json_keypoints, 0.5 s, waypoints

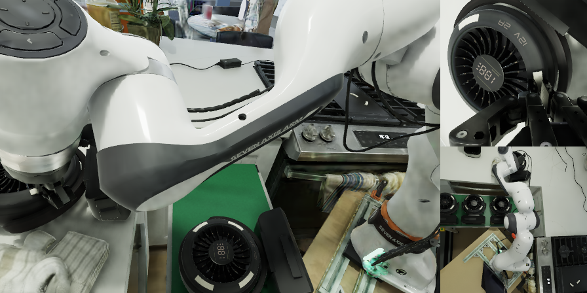R 548 601 131, 48 4 -88, -87 -8 -48, 11. Camera 180 637 486, 44 -64 -63, -74 -66 15
{"arm": {"points": [491.1, 596.8, 236.2, 561.9, 602.4, 138.3, 535.0, 600.0, 123.5]}}

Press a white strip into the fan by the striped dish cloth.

{"arm": {"points": [499.1, 598.1, 224.7, 564.4, 603.0, 123.6, 546.9, 601.4, 114.2]}}
